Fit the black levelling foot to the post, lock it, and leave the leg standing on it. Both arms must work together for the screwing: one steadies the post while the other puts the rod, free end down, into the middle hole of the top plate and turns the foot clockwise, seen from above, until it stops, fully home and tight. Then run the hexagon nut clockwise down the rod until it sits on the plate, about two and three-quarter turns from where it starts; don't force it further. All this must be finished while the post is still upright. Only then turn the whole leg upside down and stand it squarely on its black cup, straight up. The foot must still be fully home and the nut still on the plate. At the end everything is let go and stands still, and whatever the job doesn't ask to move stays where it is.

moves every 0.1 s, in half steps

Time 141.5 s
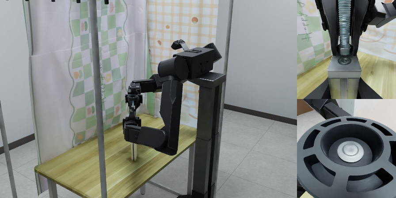C520 R477666656494541409400499506020e534646750 L477679661503500600600500497030e513658551

R524480482488532501493
R521480482491534501493
R518482484494534502490
R518482484491532501490
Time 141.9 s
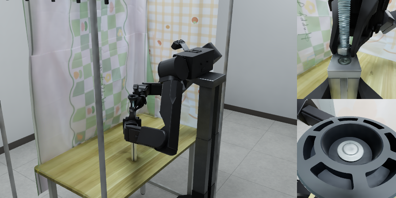C520 R477666656468540414406500534020e546656750 L477679661503500600600500497030e513658551

R518482484491534501490
R515484484493534500490
R514484485493534500490
R511486485494534502490
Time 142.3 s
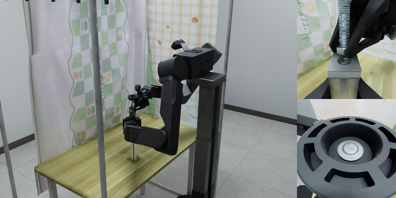C520 R476666656445540426420500560020e555666745 L477679661503500600600500497030e513658551

R509488486493536500490e545560440
R507490485493536500490e542558432
R505492486492538499490
R505496486493536497490
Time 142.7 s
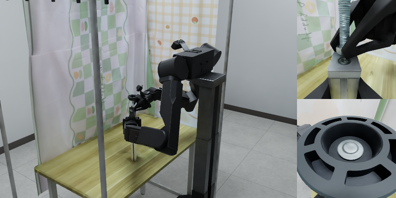C520 R475666657426540445441500580020e563676733 L477679661503500600600500497030e513658551

R504498485493536497490
R502502486496536498490
R502504486496536498490
R501508484498538497490
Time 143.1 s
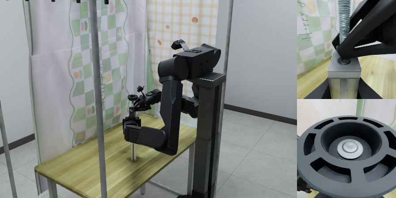C520 R475666658413539469466500594020e568682718 L477679661502500600600500498030e513658551

R501508487498538497490
R499510488498538497490
R497502492499532498525
R498496497498528501525
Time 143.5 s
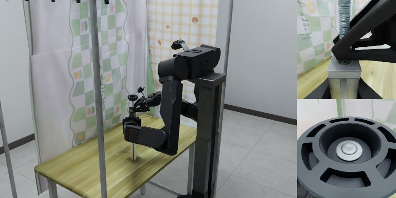C520 R473665659408538494494499600033e570685705 L477679661503500600600500497030e513658551

R499488498501504504519
R506492491498482501500e487492547
R504492502501470502500e477484588
R499484508506462505500
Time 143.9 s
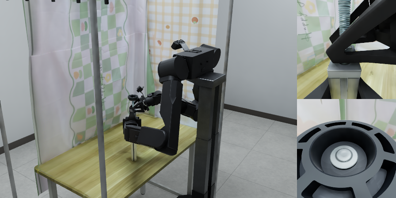C520 R473666658409539483482500598043e567683711 L477679661503500600600500497030e513658551

R501492502504458502500
R501496504503460500500
R497498512503462500500
R495500514503464500500
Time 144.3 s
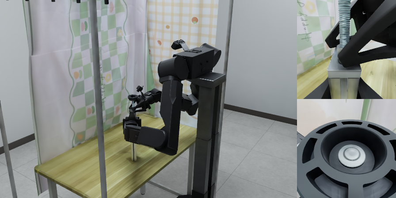C520 R474665656419539456452499588043e563678728 L477679661503500600600500497030e513658551

R494504512504464499500
R493510510505464496500
R489512515505464496500
R489512518502464496500
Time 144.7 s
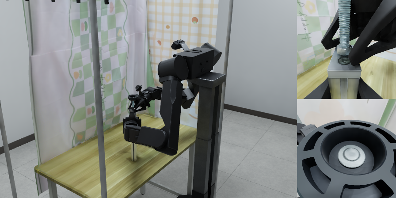C520 R475666656436539434428499570043e557669741 L477679661503500600600500497030e513658551

R489512518502466496500
R486512518504466495500
R489512515504466495500
R489512515503466498500e457454526
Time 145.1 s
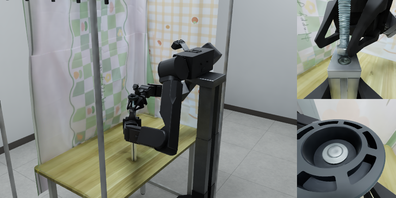C520 R474665657456539420412499548043e549660749 L477679661503500600600500497030e513658551

R493516510502464496500
R489514508503464493500
R488510504503464493500
R488512504501464494500
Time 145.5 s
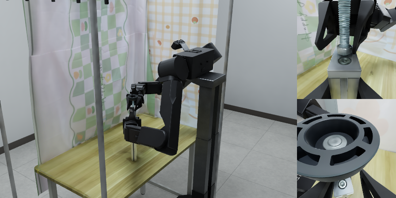C520 R474666658481539410402500521043e540650751 L477679661503500600600500497030e513658551

R494510502501464494500
R497506500502464496500
R500504497502474499500
R501504494502486499500
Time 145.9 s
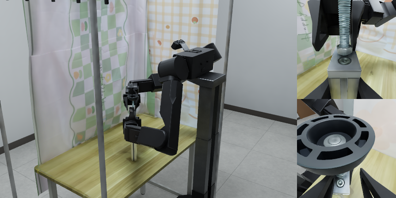C520 R475666658501538408400501499043e530643748 L477679661503500600600500497030e513658551

R511502492502486499500
R512498489501484502500
R511494487501486502500
R506498491501492502500
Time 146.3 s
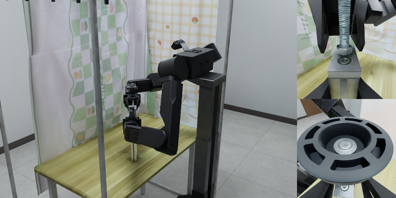C520 R477665657509538408400500491043e528642747 L477679661503500600600500497030e513658551

R505500496
R502502496
R502502496
R502502496
R502502496
R502500496
hold
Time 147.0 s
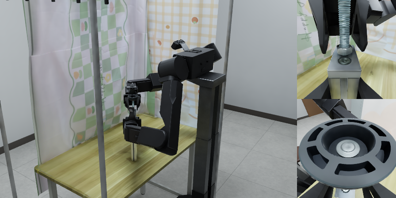C520 R477665656510538408401500490043e527641747 L477679661503500600600500497030e513658551

hold
hold
hold
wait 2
R511492492500506503469
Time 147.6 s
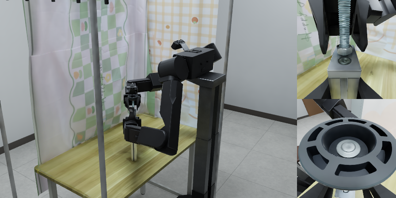C520 R477665656510538408401500489043e527641747 L477679661503500600600500497030e513658551

R521486485498512504469
R531480485492522503481
R523488488490534500495
R522486486490536500495
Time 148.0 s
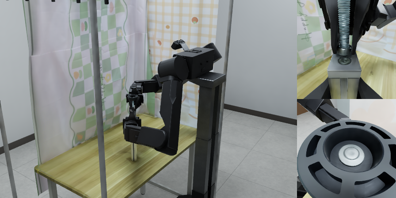C520 R477665655491541409400499509018e535646751 L477679661503500600600500497030e513658551

R522486489490534500495
R519486489491534501505
R516488488491536501500
R516488488493536500500
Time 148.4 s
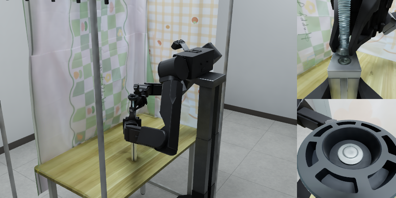C520 R476665656463540416409500541018e548657750 L477679661503500600600500497030e513658551

R516488488493536500500
R513490488491536501500
R512492489492536499500
R510494490492536499500
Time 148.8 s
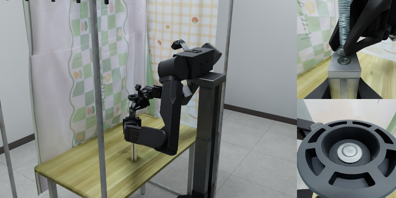C520 R476665656443539428422500562018e556666745 L477679661503500600600500497030e513658551

R509496489494536499500e547560432
R507502490493538497500e545560423
R503502490492540496500
R503506490495538496500
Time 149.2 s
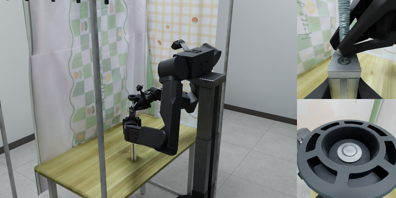C520 R475665657423539450446500584018e564677730 L477679661503500600600500497030e513658551

R501506492496538498500
R503510493495540496500
R500512493496540495500
R500514493498540497500
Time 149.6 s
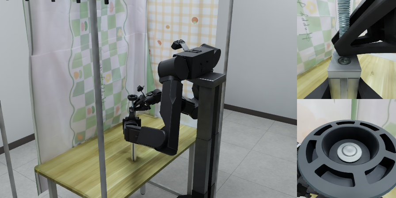C520 R474665658411539476474500596018e567683715 L477679661502500600600500498030e513658551

R498516494499538496500
R499510498499534498527
R498502504500530500527
R502498503501508502519
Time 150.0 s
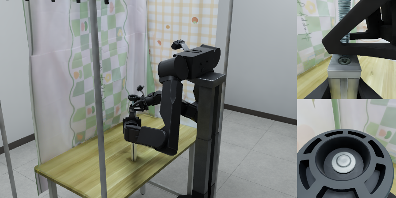C520 R473664659407537496496499600041e569685703 L477679661503500600600500497030e513658551

R507498500501484502500
R507502507503470500500e487486588
R501496519504466502500e477476608
R498496514507462503500
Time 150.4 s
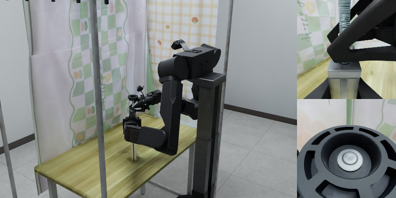C520 R473665657411538475473499596044e565682716 L477679661503500600600500497030e513658551

R499502513504464499500
R497508517503464498500
R492506523504466499500
R488510528504468499500
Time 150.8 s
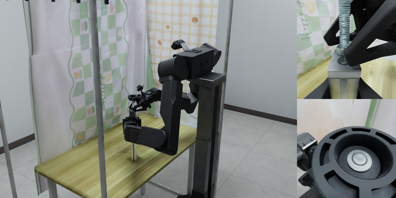C520 R475664655421538452448499585044e562676730 L477679661503500600600500497030e513658551

R489514525503468498500
R487520529505468496500
R486518528504468495500
R481516529504470495500
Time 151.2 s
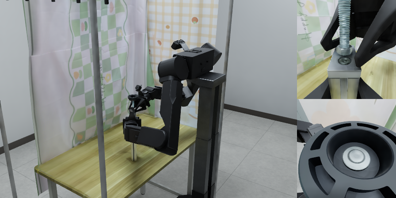C520 R475666655441539429423499564044e555666744 L477679661503500600600500497030e513658551

R483516527504470495500
R484516526504468495500
R486516525504468495500
R485518523504468495500e460458517
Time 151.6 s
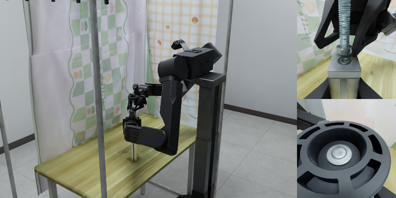C520 R475666657463540416408499540044e546656750 L477679661503500600600500497030e513658551

R489518515501466494500e456460507
R484512512498468494500
R484512512501468494500
R487510509502468496500
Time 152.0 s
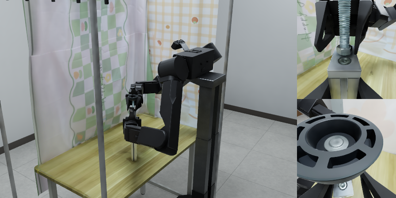C520 R475666658488540409401500513044e537648751 L477679661503500600600500497030e513658551

R494508505499466496500
R497506502499476496500
R496504501500488497500
R506500498500490500500
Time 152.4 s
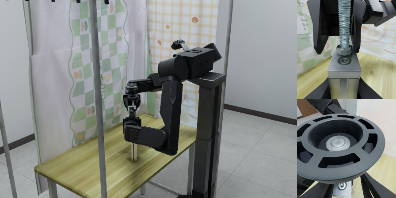C520 R476666657504539408400501496044e529642748 L477679661503500600600500497030e513658551

R509498496500490500500
R509496496498488501500
R503498498498492501500
R496504501
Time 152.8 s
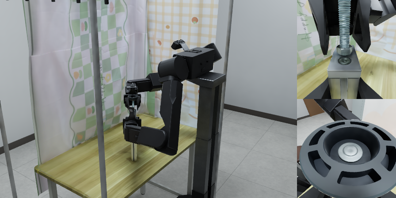C520 R478665656511538408401500488044e527641746 L477679661503500600600500497030e513658551

R495502504
R496502505
R496502505
R496502505
R498502504
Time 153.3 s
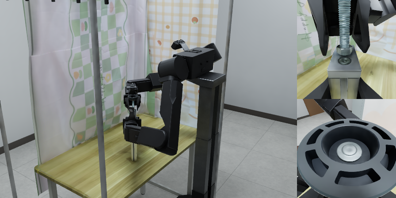C520 R478665656511539408401500488044e527641746 L477679661503500600600500497030e513658551

R498502504
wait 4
R511494492500506503469
R522486486498514504469
R534482485495522504481
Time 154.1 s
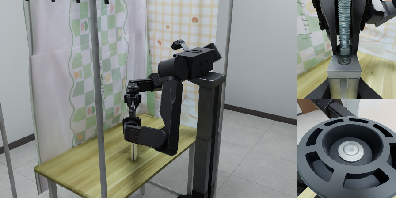C520 R477666656501541409400498498020e531643748 L477679661503500600600500497030e513658551

R527482483490532500493
R523480481488534501493
R521480482488534501493
R520482483491534501490
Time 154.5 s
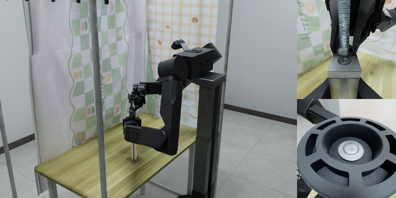C520 R477666656475540412404499527020e543653751 L477679661503500600600500497030e513658551

R518482484491534501490
R515484484491534501490
R514484482493534500490
R513486483493536500490
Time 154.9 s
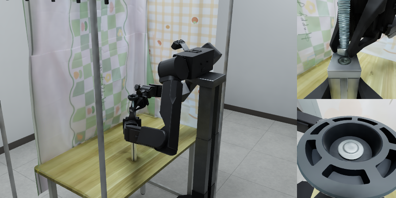C520 R476666656451540423416499554020e553663747 L477679661503500600600500497030e513658551

R511486485493536500490
R508490484492536499490
R507490485492536499490e543558429
R507494485492536499490e541556423
